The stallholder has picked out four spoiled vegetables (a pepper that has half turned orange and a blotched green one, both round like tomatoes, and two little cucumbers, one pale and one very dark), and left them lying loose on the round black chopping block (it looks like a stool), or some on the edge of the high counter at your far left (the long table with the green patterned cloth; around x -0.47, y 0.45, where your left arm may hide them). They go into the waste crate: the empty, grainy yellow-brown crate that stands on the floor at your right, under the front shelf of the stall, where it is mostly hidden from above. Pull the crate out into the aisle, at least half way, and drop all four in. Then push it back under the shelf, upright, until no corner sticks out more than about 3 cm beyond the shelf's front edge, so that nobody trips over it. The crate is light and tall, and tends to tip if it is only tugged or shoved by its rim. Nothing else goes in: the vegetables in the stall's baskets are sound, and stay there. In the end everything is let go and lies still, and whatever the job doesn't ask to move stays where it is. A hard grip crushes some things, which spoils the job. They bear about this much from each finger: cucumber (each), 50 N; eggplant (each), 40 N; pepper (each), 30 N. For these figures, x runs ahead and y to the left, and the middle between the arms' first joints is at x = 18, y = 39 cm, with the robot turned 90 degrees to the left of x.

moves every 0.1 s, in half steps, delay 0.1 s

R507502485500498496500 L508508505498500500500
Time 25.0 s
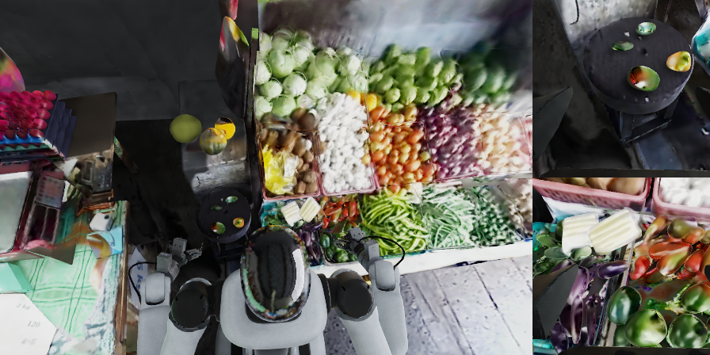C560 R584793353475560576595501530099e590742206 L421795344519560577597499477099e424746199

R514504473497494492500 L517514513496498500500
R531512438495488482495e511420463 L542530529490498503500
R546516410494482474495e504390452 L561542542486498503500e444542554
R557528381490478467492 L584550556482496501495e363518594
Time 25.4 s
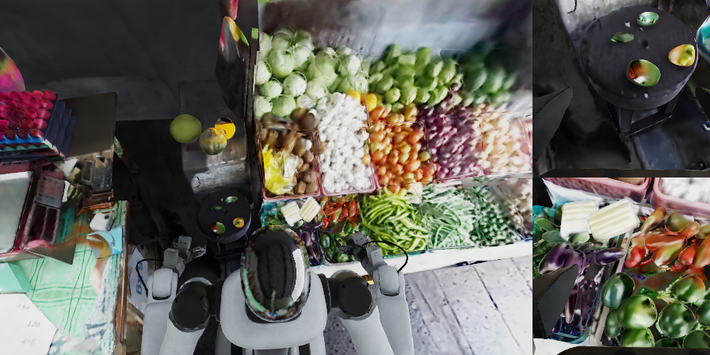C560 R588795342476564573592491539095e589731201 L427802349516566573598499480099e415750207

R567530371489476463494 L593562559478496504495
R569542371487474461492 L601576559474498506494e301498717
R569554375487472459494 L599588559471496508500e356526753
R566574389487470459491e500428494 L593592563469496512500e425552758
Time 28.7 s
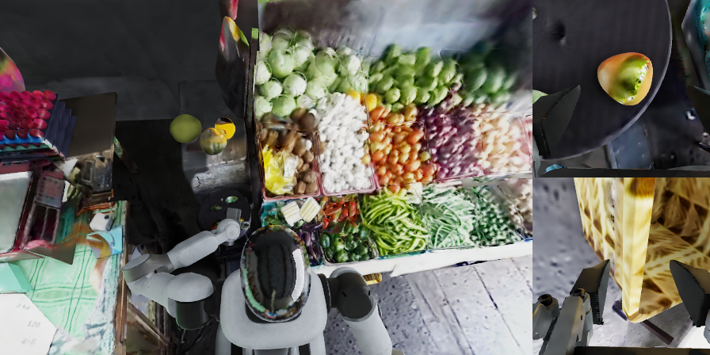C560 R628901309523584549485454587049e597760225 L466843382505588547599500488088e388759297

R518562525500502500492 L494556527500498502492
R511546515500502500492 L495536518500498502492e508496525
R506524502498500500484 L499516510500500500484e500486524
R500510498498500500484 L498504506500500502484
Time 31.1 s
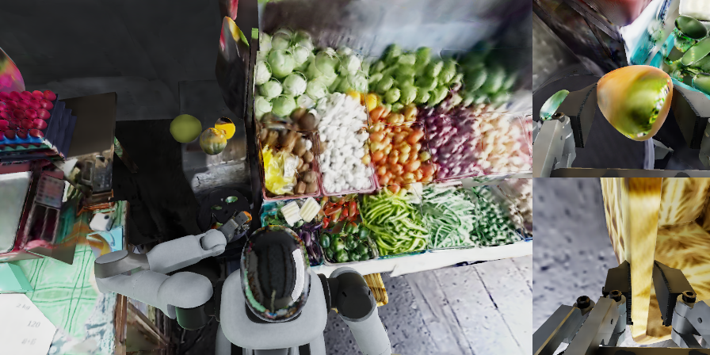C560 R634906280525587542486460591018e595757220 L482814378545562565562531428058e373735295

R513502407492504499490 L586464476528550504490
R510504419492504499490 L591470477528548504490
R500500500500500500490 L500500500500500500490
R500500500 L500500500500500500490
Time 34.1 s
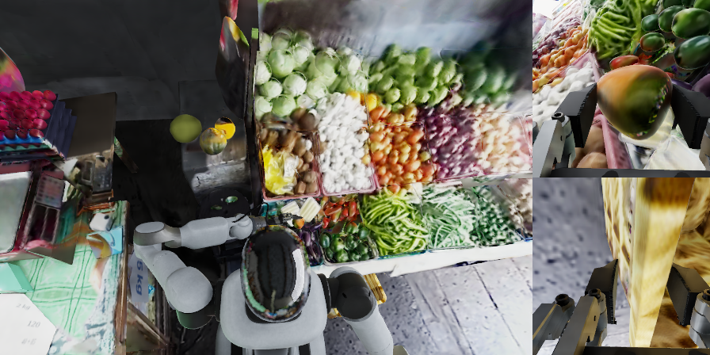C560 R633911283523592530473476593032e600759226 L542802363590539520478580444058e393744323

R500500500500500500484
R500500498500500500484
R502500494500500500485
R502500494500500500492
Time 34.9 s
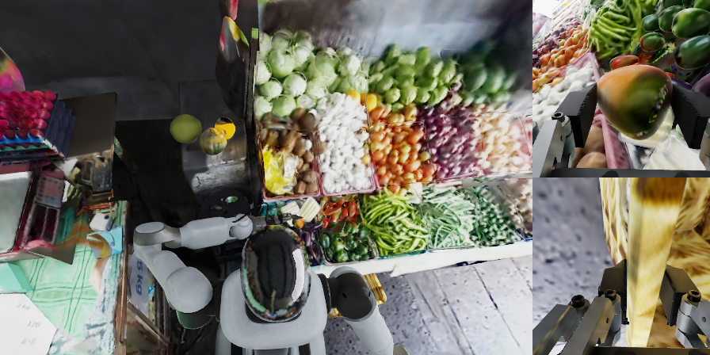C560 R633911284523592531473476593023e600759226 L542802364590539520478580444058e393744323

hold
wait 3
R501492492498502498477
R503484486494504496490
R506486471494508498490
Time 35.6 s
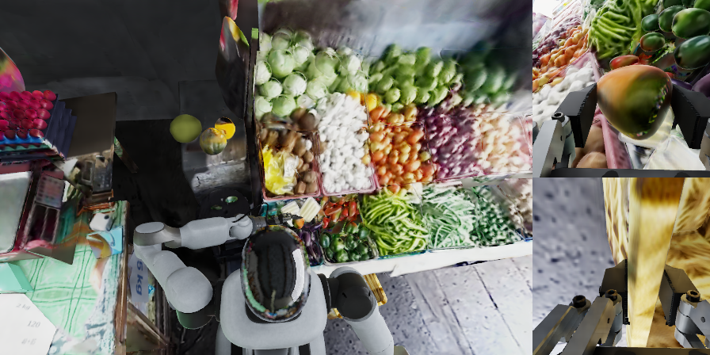C560 R633910279525593526474481595021e600757224 L542802364590539520478580444058e393744323

R510488471500510500479
R515490463500512498480
R517490459500512496480
R516492471500510498490
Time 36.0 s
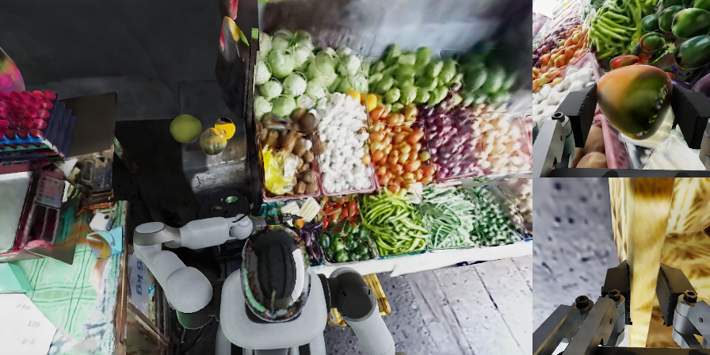C560 R634909268527594520482484597019e599755221 L542802364590539520478580444058e393744323

R513492481502508498490
R510492501504504498535
R507494512504502498535
R504496522504500500530
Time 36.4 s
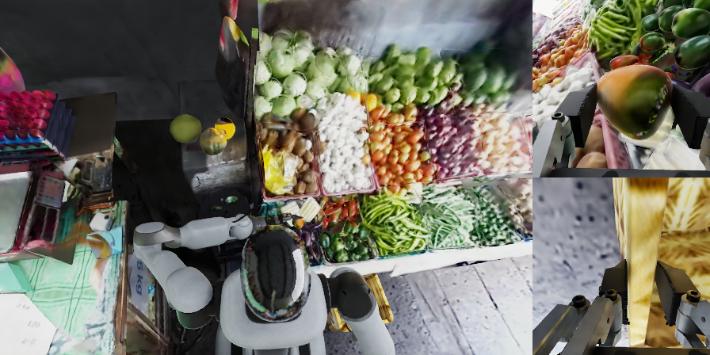C560 R636908263528594518485485598041e598753219 L542802364590539520478580444058e393744323

R499498518504500500512
R495484514
R491472511
R478438500502504504500
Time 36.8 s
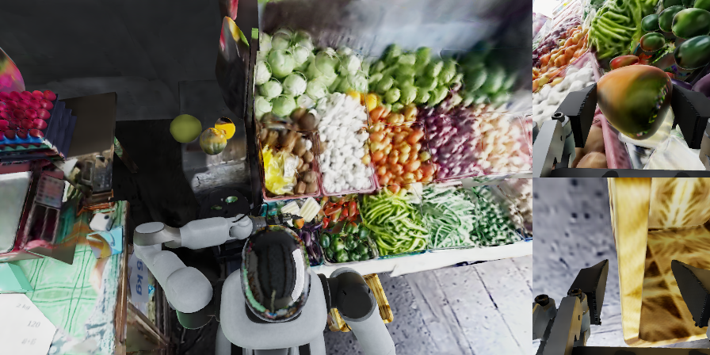C560 R635905264529594519485485598053e599749216 L542802364590539520478580444058e393744323

R472408496503508508500
R467386512503520520500
R462376527504534534500e523400460
R471384544507538538500e522416474
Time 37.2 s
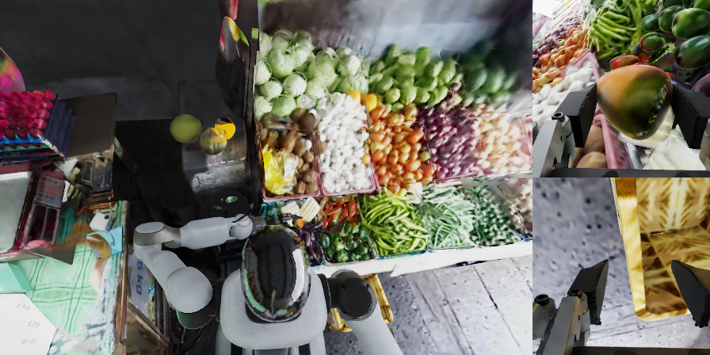C560 R629888261520597515501485599053e600737208 L542802364590539520478580444058e393744323

R477400544505540538500
R481418544505542538500
R487426543505542538500
R489430541505542538505
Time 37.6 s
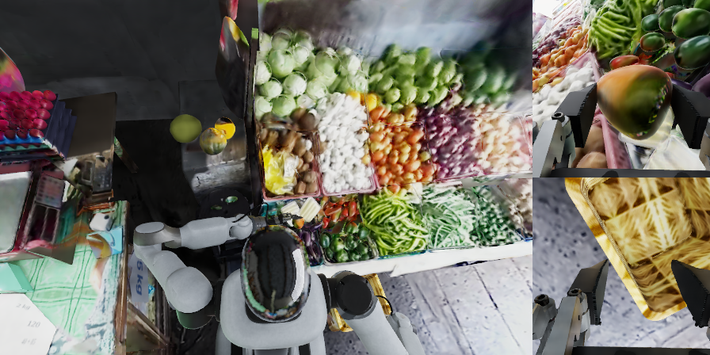C560 R622868269491598515540490591053e602725205 L542802364590539520478580444058e393744323

R491430539503542536505
R491432537503542536500
R491434535503544538500
R492436533503544538500
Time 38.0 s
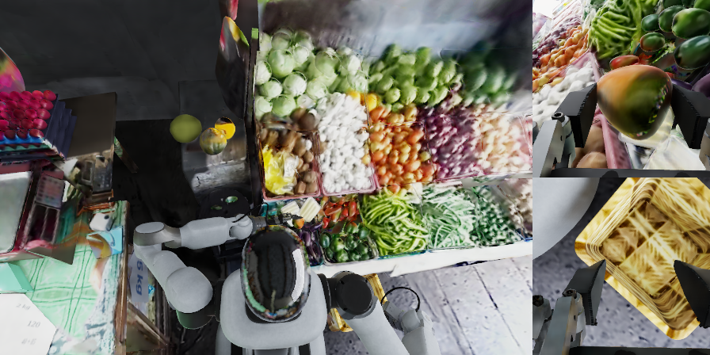C560 R617853276468592523568505573057e602723204 L542802364590538520478580444058e393744323

R492436531503544538500
R488436531501544538500
R488438531501544538500
R485436537503544538505
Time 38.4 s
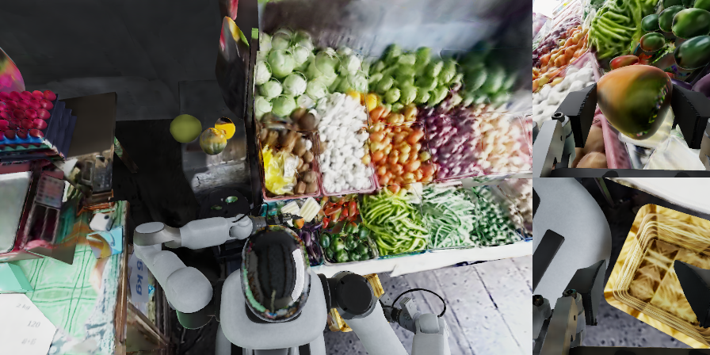C560 R614839282452580537583527548057e601723203 L542802364590538520478580444058e393744323

R481434540503544540505
R473430548505542542505e485496491
R468428553505542542500e483492489
R450426560505538544500
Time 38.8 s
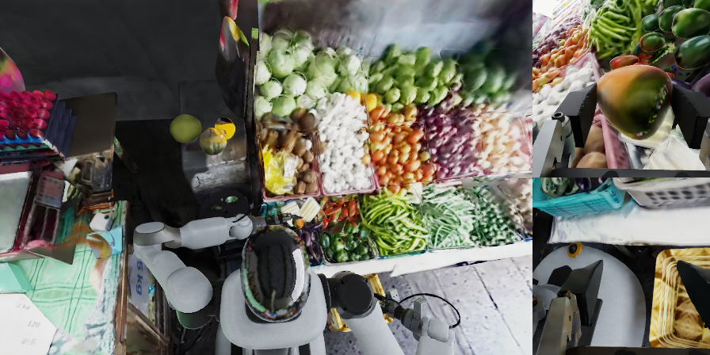C560 R609826291446564554583549525062e597724201 L542802364590538520478580444058e393744323

R439422573509536543500
R429424592515524537500
R421432598516514529500e478522498
R409444605519500519506e499528508
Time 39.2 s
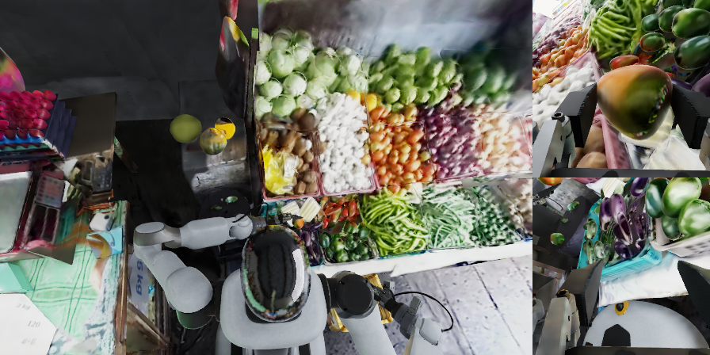C560 R595809309443541571568572512062e590728199 L542802364590538520478580444058e393744323

R403456601521490510506
R402464608524482502507
R400472608526476496500
R400474608526472494500
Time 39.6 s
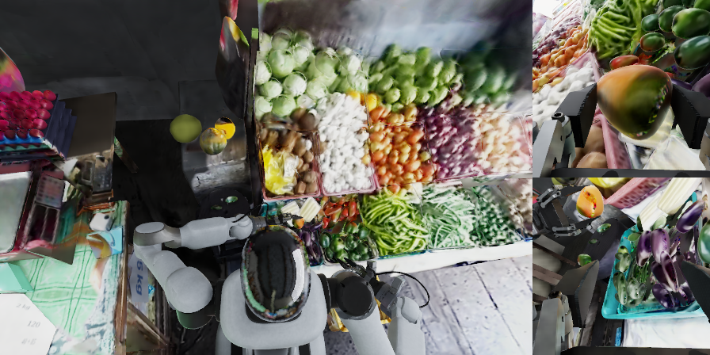C560 R577802329435529570564571530070e593737205 L542802364590538520478580444058e393744323

R400474608525472492500e549570573
R411476597523474492500
R418478584522476494500
R444486560514484497500
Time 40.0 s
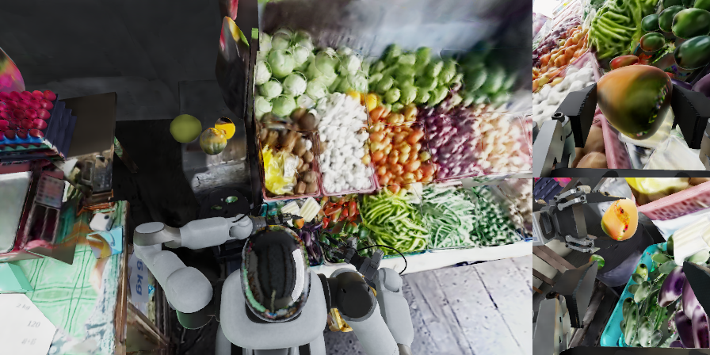C560 R559798348424522561560560553070e601749217 L542802364590538520478580444058e393744323

R465492539508492497500
R483498519
R493498509
R496500502
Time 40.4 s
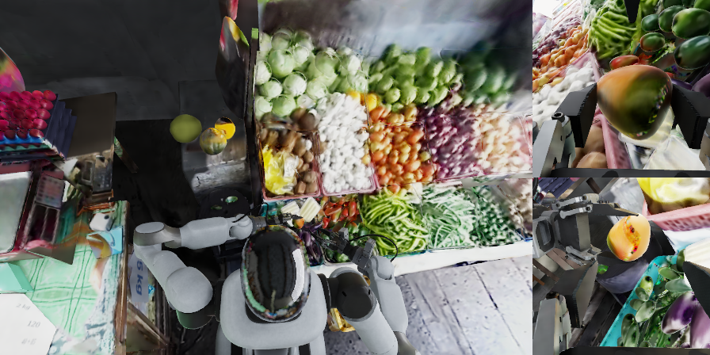C560 R555797353422521559558558557070e603754223 L542802364590538520478580444058e393744323

R498500502
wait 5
R488500507
R477502512
R450504526502498502500
R431510539
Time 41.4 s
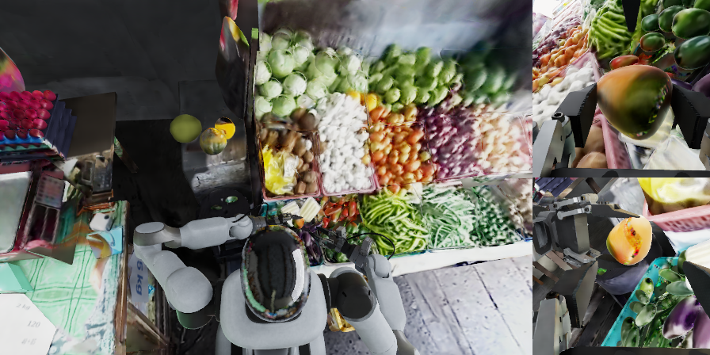C560 R550798356422522559559557557070e602757226 L542802364590538520478580444058e393744323

R427508543
R433508541
R450506532502500502492
R466506523502500502492
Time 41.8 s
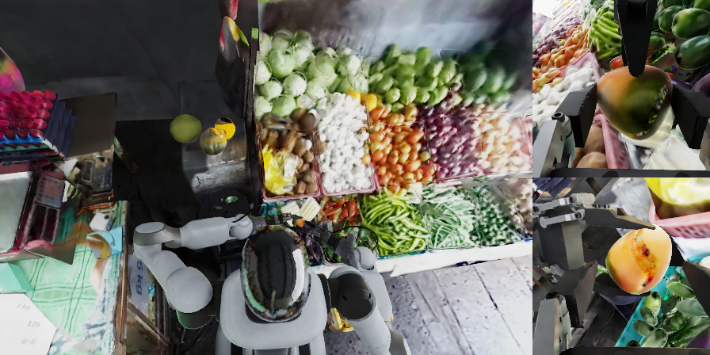C560 R537800364421521558558557558069e600764232 L542802364590538520478580444058e393744323

R485506511500500500484
R496502504500500500484
R500500500500500500484
R500500500500500500484
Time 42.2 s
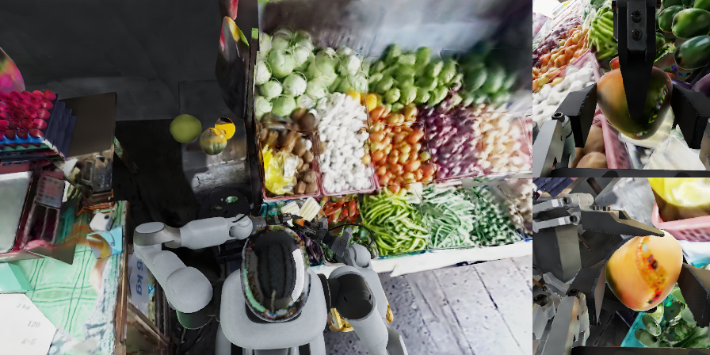C560 R535801366421520558558557558049e598766233 L542802364590539520478580444058e393744323

R502500500500502500484
R502500502500502500484
R502500502500502500492e510494501 L502500500500500500525
R502500502500500500492e514494503 L500500500500500500525
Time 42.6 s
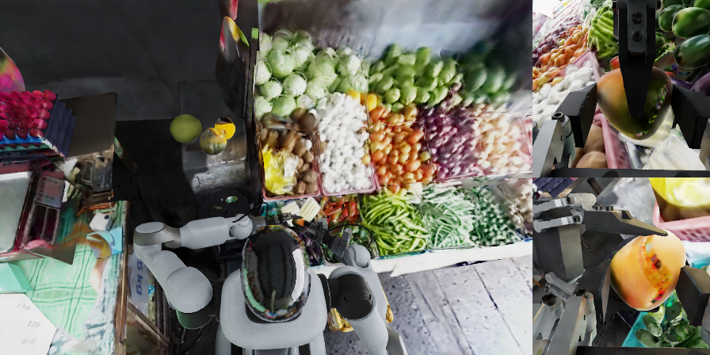C560 R535801366422520559558557558047e599765233 L542802364590538520478580444062e393744323

R511498489500498500492 L500500498500500500519
R519494481 L500500498500500500505
R551490462498504500490 L486496497
R572484445496506502490 L472490496
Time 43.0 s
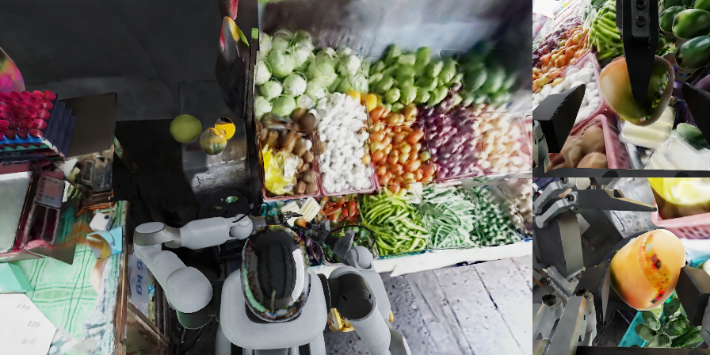C560 R540800362422520559558558557047e600761229 L541802363590538520479580444081e391742321

R591494423490510503490 L437480491498500502500
R600502410486516503490 L409470487496500504500
R601512404480522505490 L384490499489498513500
R599516402478524506490 L374510505483498517500e441456430
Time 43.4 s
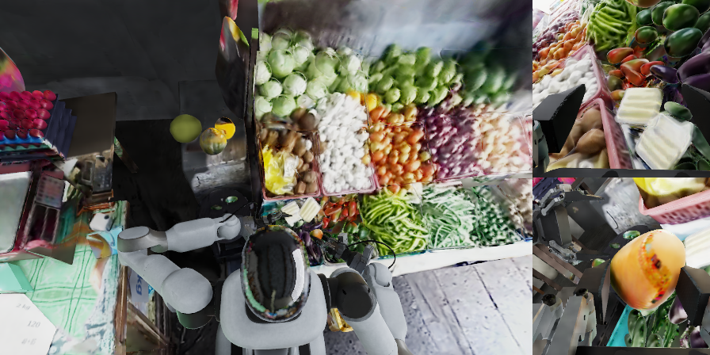C560 R559800344427523565561565545047e599747215 L523799362588544518475576440081e382735313

R597518403478524506490 L367530522480496522500e455466439
R599518402478526506490 L370544530476494526500
R599520402476526506490 L370548536476494528500
R599522400476524506490 L366546538476494526500
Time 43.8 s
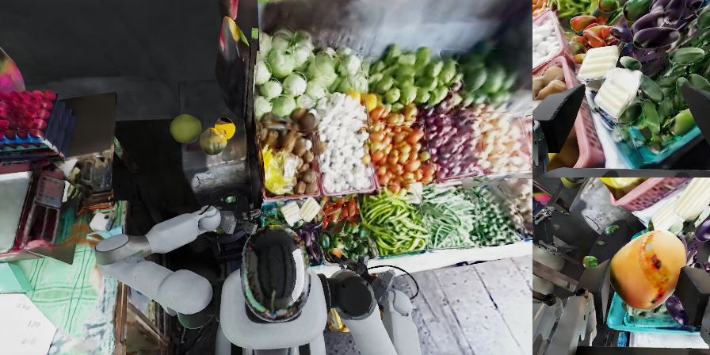C560 R578803324438531572564574523047e592732202 L497807365578561511464558427081e374728304

R599534404476522500490 L364550538476494528505e493492486
R597548407476520496490 L362554538476494528505e498502494
R590564413473516490490 L366550538474492526505
R586578419471512484490 L362552536474492528500
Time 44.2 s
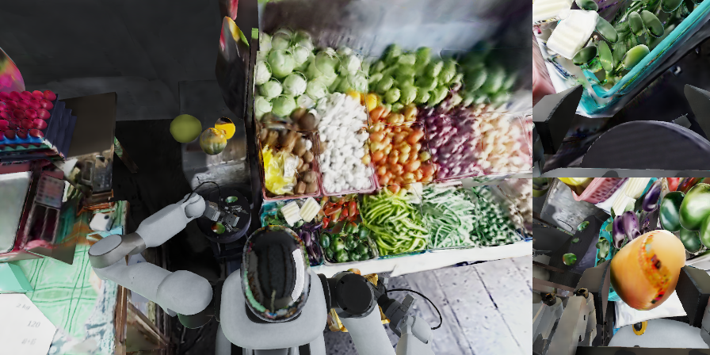C560 R597813305449545573567574501047e590723197 L469818370564577499457535417085e373725304

R577596432472506478490 L366548538476494528500
R568608441472502472490 L364552536474494528500
R553618456472496468490e529510516 L376546535478494526500e522522532
R542622469473490466490e532522522 L386542532480494524500e524524532
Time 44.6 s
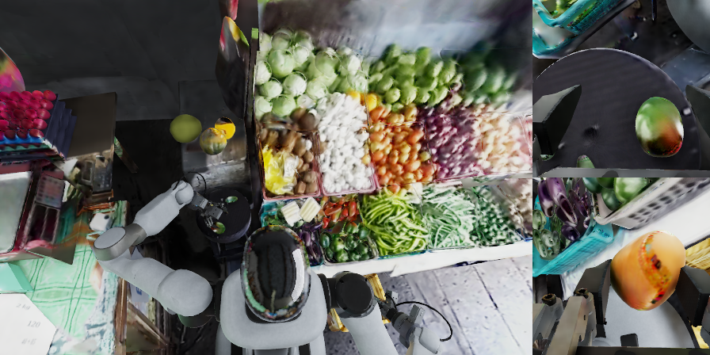C560 R612835291462569561581557485047e592723199 L443827376548586486454511412086e376726310

R531626480473486464490 L423530522485494513500
R527630482473486464490 L449518516493494509500
R521630488475484464490 L475508508496498504500
R523632490475484464490 L492502505
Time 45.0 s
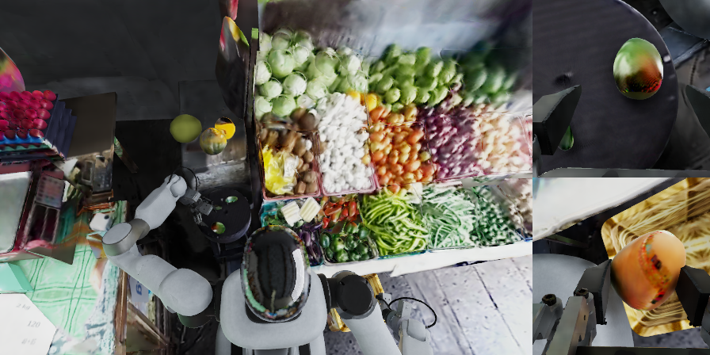C560 R619862286480588542595528486047e597731204 L431832378542588480456501410086e379728314

R520632495473486466490
R520634497473486464490 Le498484506
R518634503473484464490 Le499482508
R516636503473484464490
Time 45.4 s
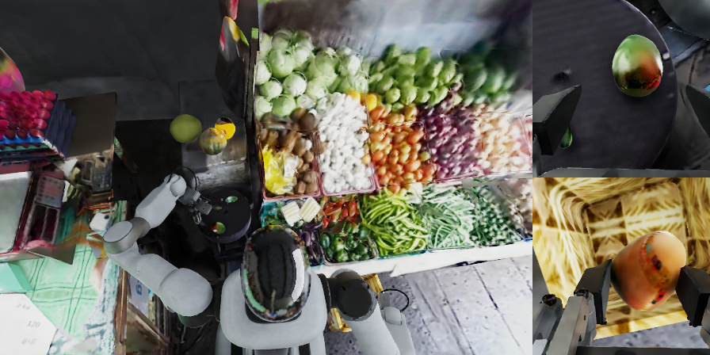C560 R625890284502598521600499494047e598747214 L431832378542588480456500410086e379727315

R519622507478486468490
R512610505478490472490
R510578501485492481490
R502550504491496489490
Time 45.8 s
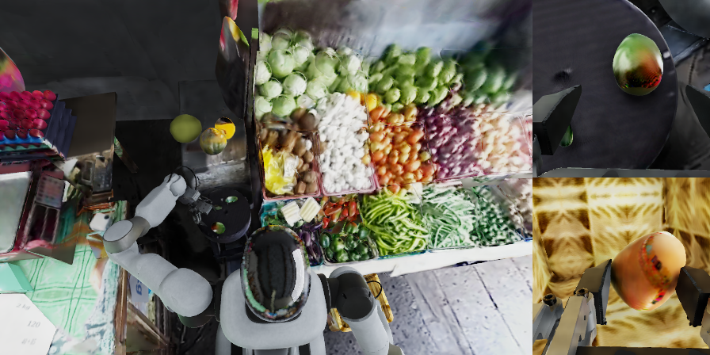C560 R628911285521597508598479504047e595763227 L432832378542588480456500410086e379727315

R508522497495498492490
R500506500 Le498488504
R504498500 Le498488504
R504498502
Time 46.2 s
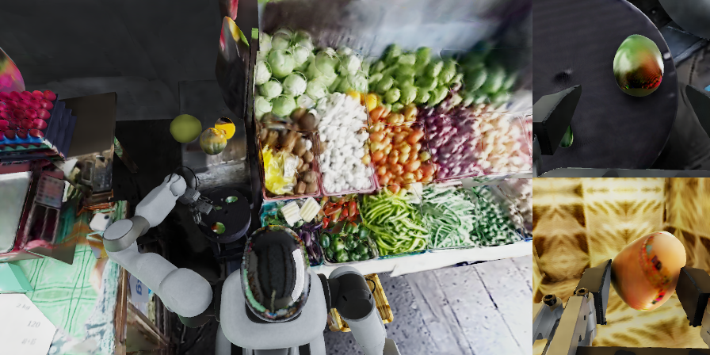C560 R628914284524597506597476505047e594766230 L432831379542588480456500410086e379726316

R504498504
R504498504
R504498504
hold
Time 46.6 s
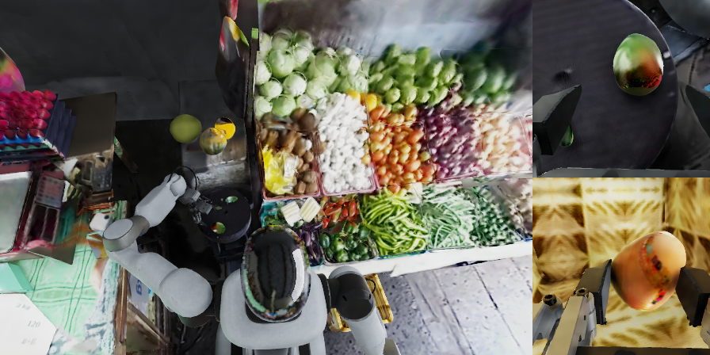C560 R629914285524597506597476505047e594766230 L432832379542588480456500410086e379725316

hold
hold
hold
R500500500500500500525 L504510496
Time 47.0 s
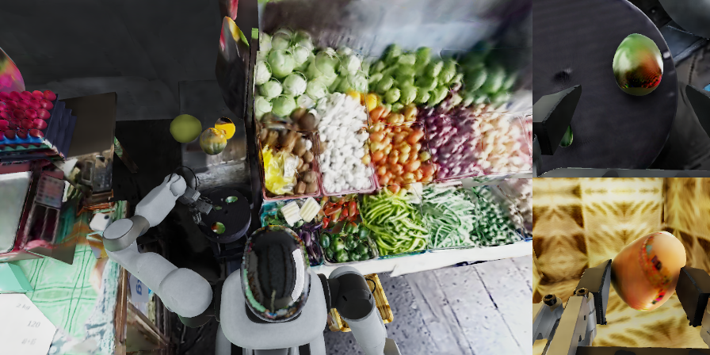C560 R629914285524597507597475505047e594766231 L432832379542588480456500410086e379725316

R500500500500500500525 L507520491
R500500500500500500519 L516546479
R500500498500500500505 L524566470
L528572468
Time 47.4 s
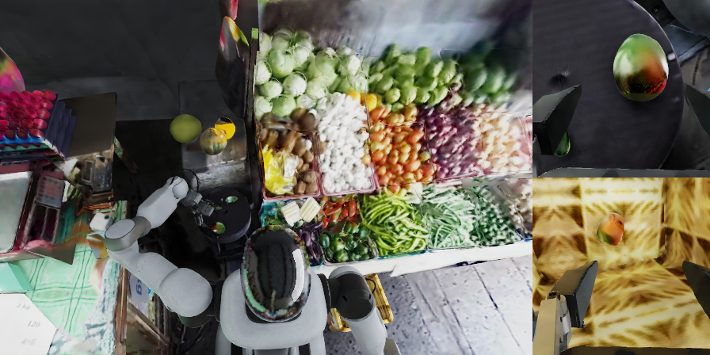C560 R629914285524597507597475505070e594766231 L435839376543588481456501410086e381728316

L526568474
L519550483500498502492
L511534485500498502492
L505516492500500500484
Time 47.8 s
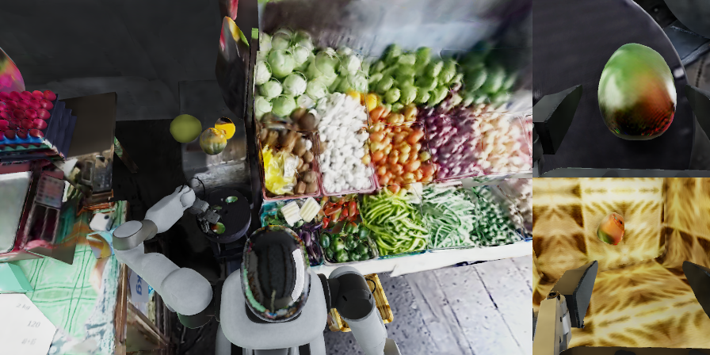C560 R629914285524597507597475505070e595766231 L439849373542589481457502410081e383732317

Re510496503 L502508494498500500484
Re512496505 L498504498498500500484
L500502498498500500484
L500502496500500500484
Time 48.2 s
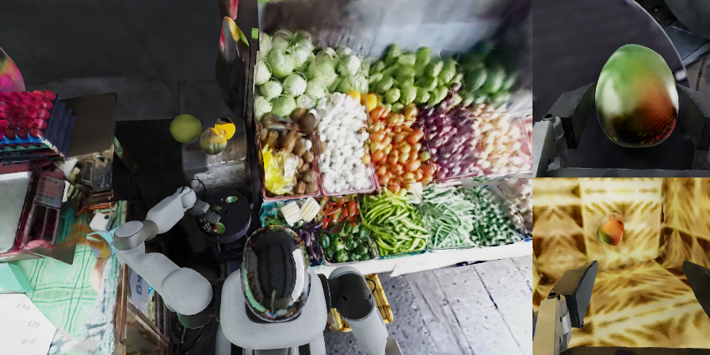C560 R629914285524597507597475506070e596766231 L439850373542588480457501410060e383733317

L500502498500500500484
L502502498500500500484
L500502498500500500492
L500502498500500500492
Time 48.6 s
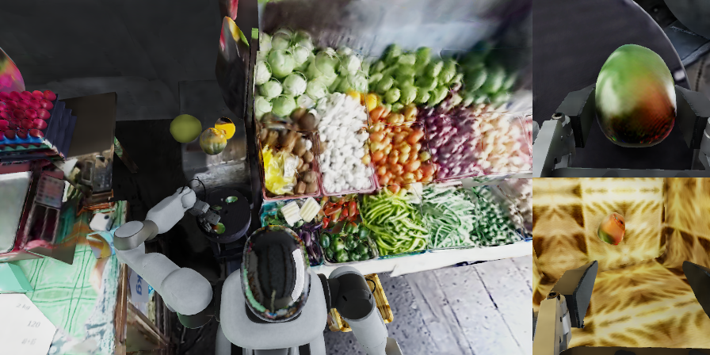C560 R629914285524597507597476505070e596765231 L439850373542588481457501410057e383733317

L500502498500500500492
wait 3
R498486500502502506500 L502486496502500498490
R494470500507504510500 L504472494504500496490
R492432501513508517500 L509434491509502491490
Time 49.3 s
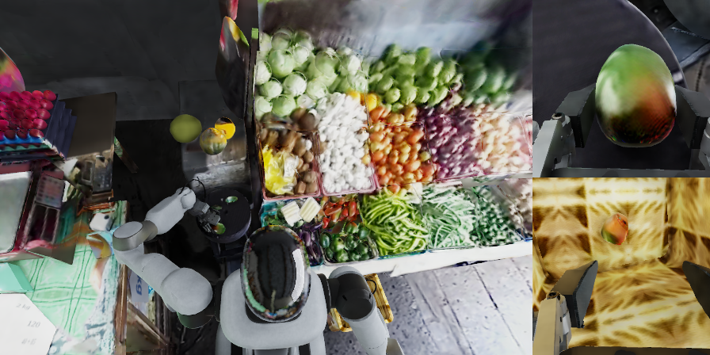C560 R628911284521597508598479504070e597761227 L439849371543588481457502410058e380731314

R482402499520510527500 L516402495515502487490
R484374503526512532500 L536376493521504480490
R480360505529514538500 L555368486522506476490
R483354509529514538500 L583378484526506474490e467480428
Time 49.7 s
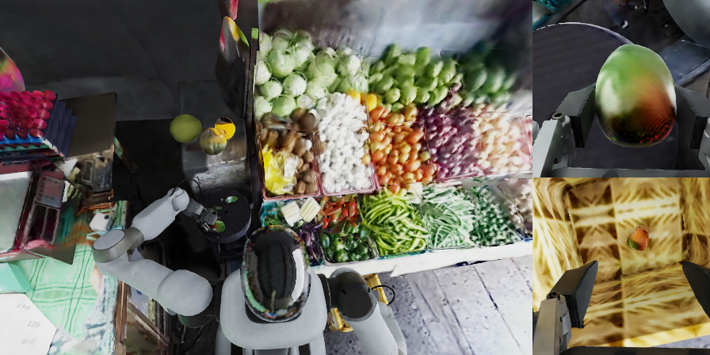C560 R622888284497597524600505492070e601745215 L444827369554584491457518412057e373724303

R485356511529514536500 L601392485526506474490e477494439
R481358515529514536505 L625422479524508476490
R479360516527516538505 L631444486524506478490
R477360520527516538505 L639464484520506478490
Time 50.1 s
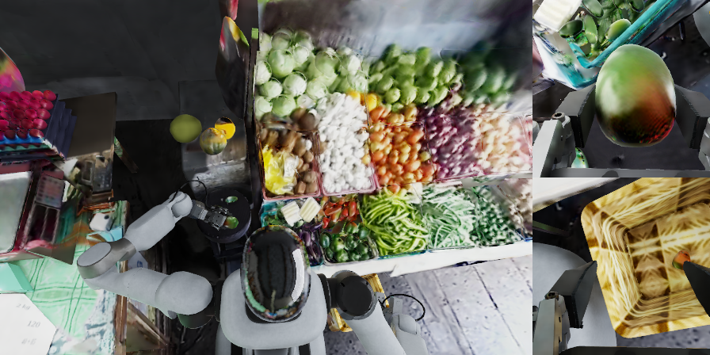C560 R616859288474585545592536486073e600728205 L467811367567574505460541418057e370724296

R480362524529516536500 L641474488518506479490
R472366528529512534500 L642478490518506479490e526558522
R466368533529510534500 L638482490519506481490e532568522
R453378548528504532500 L640482490518504479490
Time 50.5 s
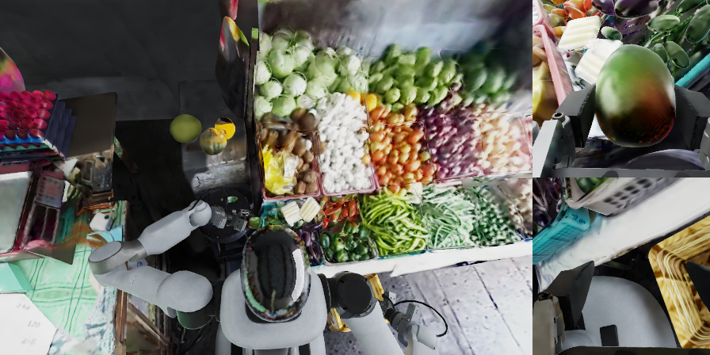C560 R609830294458564565577562488075e596720200 L496808366577563512464558427057e374733300

R444388558528500526500 L640480492518504479490
R431402575530492520500 L636482492519504481490
R422414582529488516500 L636484490519504481490
R413432595531482510505 L622486491517504483490e564578519
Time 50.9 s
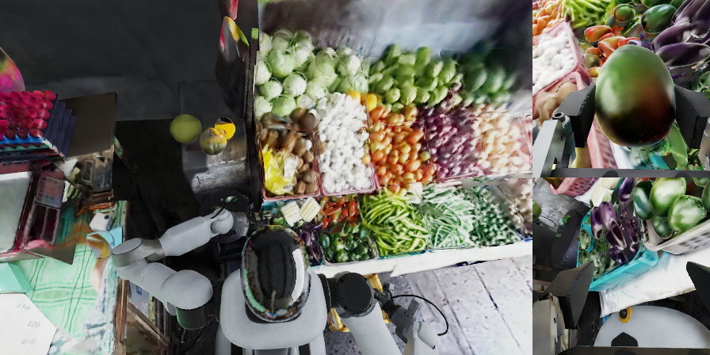C560 R596810308447543573567574504075e595721199 L525804364586548518473573437057e384747307

R405446599530476504505 L606492494513502485490e563574511
R402460606528474498505 L570492503509500489490
R402470608526472494500 L542494503506500494490
R400472606526472494500 L514500505
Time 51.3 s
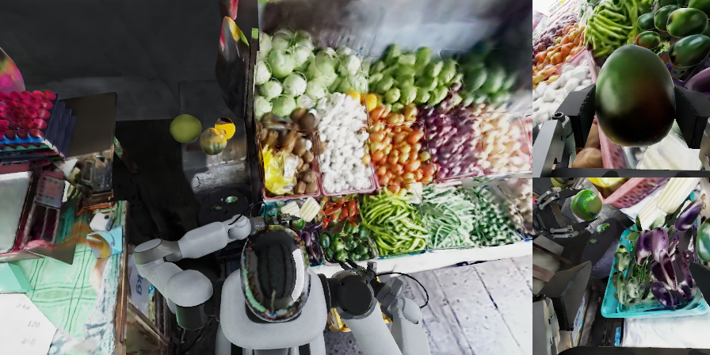C560 R577803328435530570564571530080e599732206 L541802364590539520478579443057e393757310

R402472606527472492500 L504502502
R409476595524474494500 L498500504
R418478588522476494500
R444486560514484495500
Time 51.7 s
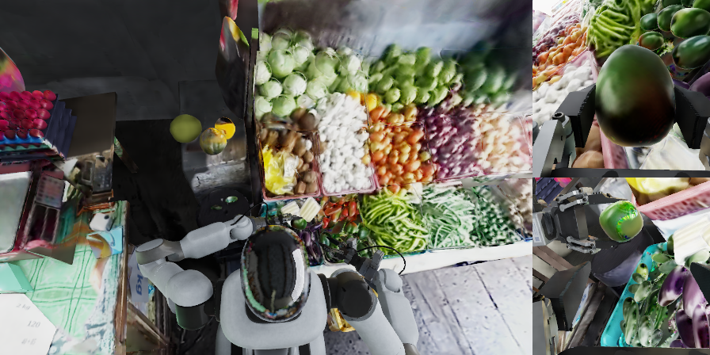C560 R558798348424522561560560553081e606744218 L542803363590539520479579443057e394758310

R467490539510490497500
R483496517
R494498506
hold
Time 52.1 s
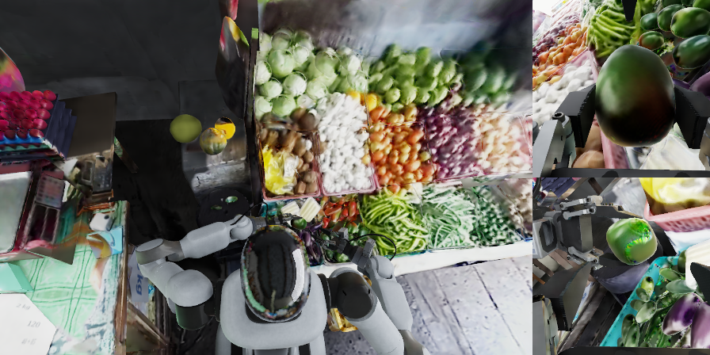C560 R554797353421521558558557558081e609750225 L542803364590539520479579443057e394758310

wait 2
R490504507
R479506512
R454510525498502502500
R433514539
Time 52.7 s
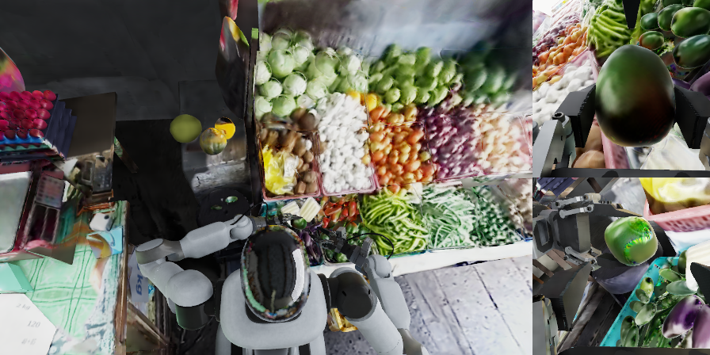C560 R550799356422522559559557557081e608753227 L542802364590539520478579443057e394758310

R427510543
R433510543
R450508532502500502492
R465506521500500502492
